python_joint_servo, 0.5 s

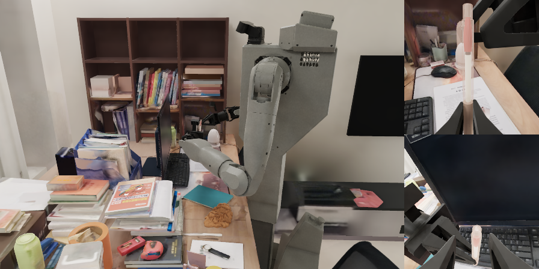R joints 27 -44 9 131 -50 -15 5, 417 -135 311, 72 66 -21, 59 -75 -32, 34. L joints 1 20 -30 -105 10 11 53, 424 -99 246, 9 -98 -16, -100 -10 1, 9. Camera -221 1412 849, 36 -87 -34, -92 -38 0
right.servo_j([0.468, -0.767, 0.151, 2.283, -0.878, -0.264, 0.091])
right.gripper.move(0.034)
left.servo_j([0.013, 0.347, -0.524, -1.834, 0.167, 0.195, 0.929])
left.gripper.move(0.009)

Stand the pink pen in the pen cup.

right.servo_j([0.437, -0.750, 0.178, 2.266, -0.872, -0.273, 0.079])
right.gripper.move(0.010)
left.gripper.move(0.000)
